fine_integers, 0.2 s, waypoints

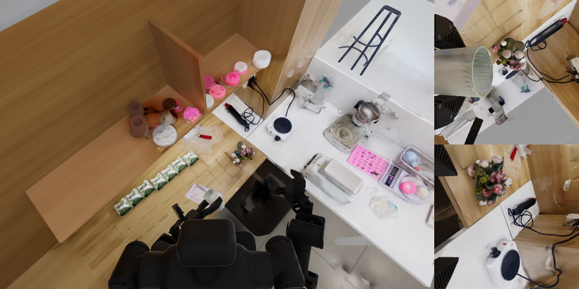R 383 -339 154, 80 23 -56, 28 -96 1, 108. L 279 -36 96, 67 -73 -15, -36 -49 79, 59. Camera 64 -39 1214, 41 0 -91, -2 -100 -1
38268,-33911,15372,-26374,-3877,-14092,10780,27869,-3558,9616,18272,885,10022,5872

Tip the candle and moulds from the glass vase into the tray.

38268,-33911,15372,-26374,-3877,-14092,10780,28194,-4163,9761,18163,1114,9799,1801
